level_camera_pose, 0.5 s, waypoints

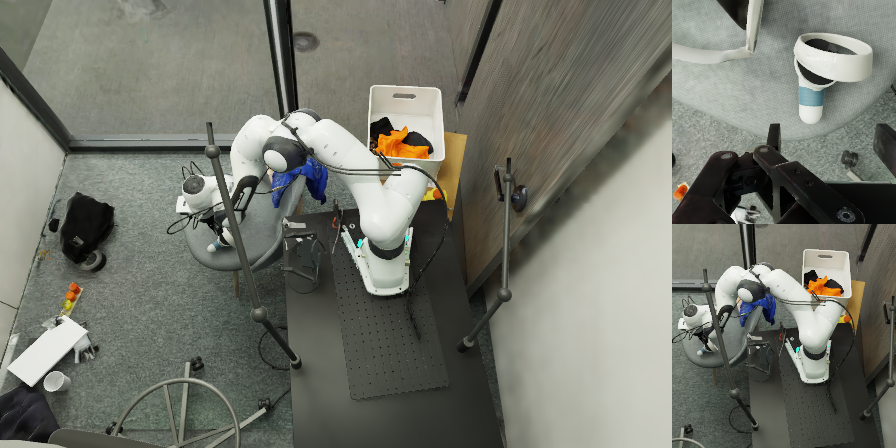R -479 1576 793, -9 99 7, 70 11 -71, 67. Camera 1586, 0 89 45, 100 0 0
R380894448491599507570511429067

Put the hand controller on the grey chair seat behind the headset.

R379894447489599507570513430066
